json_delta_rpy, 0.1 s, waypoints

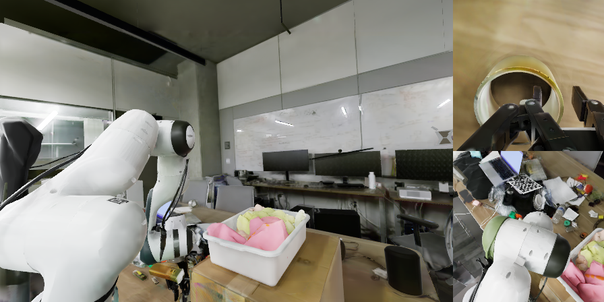R 408 247 33, -1 -1 -100, -20 98 -1, 36. Camera -89 -382 616, 81 58 1, 58 -81 -6

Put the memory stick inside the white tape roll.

{"arm": {"position": {"x": 0.5, "y": 0.8, "z": -1.0}, "rotation": {"roll": 0.0, "pitch": -0.1, "yaw": 0.2}}}
